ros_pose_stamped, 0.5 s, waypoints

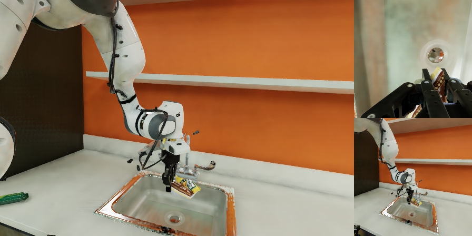R 524 -165 54, 2 -1 -100, 100 4 2, 19. Camera -94 -351 441, 95 27 -16, 28 -96 6
pose: {position: {x: 0.5240, y: -0.1646, z: 0.0541}, orientation: {x: 0.694, y: 0.720, z: 0.005, w: 0.011}}
gripper: {position: 0.0186}

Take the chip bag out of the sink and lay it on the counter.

pose: {position: {x: 0.4539, y: -0.3097, z: 0.0828}, orientation: {x: 0.686, y: 0.728, z: 0.002, w: 0.001}}
gripper: {position: 0.0002}
